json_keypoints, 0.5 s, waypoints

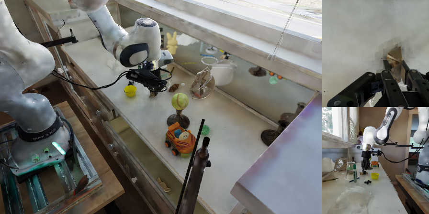R 462 -40 24, 12 9 -99, -45 89 3, 21. Camera 57 -613 587, 45 57 -69, 79 -62 0
{"arm": {"points": [447.7, -51.2, 142.3, 471.2, -58.4, 23.1, 453.0, -22.2, 24.2]}}

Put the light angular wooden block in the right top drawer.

{"arm": {"points": [438.1, -76.8, 201.5, 455.8, -77.2, 82.4, 446.6, -59.4, 82.6]}}
